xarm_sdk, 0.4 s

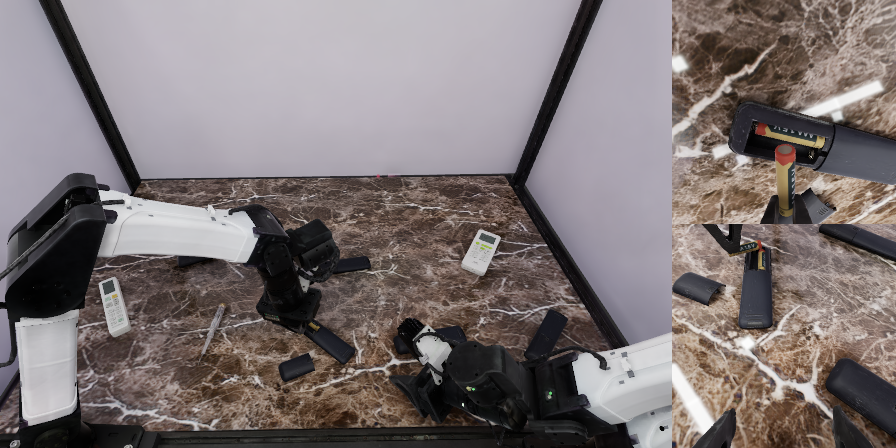R 129 -125 55, 54 62 -58, 76 -65 0, 57. L 209 68 41, -1 -14 -99, -29 -95 14, 9. Camera -174 -20 663, 73 3 -68, 4 -100 -1
right.set_servo_cartesian([129.0, -124.8, 54.9, 179.7, -54.7, 49.3])
right.set_gripper_position(508)
left.set_servo_cartesian([208.8, 67.5, 40.8, 171.9, -1.7, -16.9])
left.set_gripper_position(84)

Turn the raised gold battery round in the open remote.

right.set_servo_cartesian([129.0, -124.9, 54.8, 179.7, -54.7, 49.3])
right.set_gripper_position(518)
left.set_servo_cartesian([220.0, 76.6, 55.9, 173.0, -6.3, -63.7])
left.set_gripper_position(58)
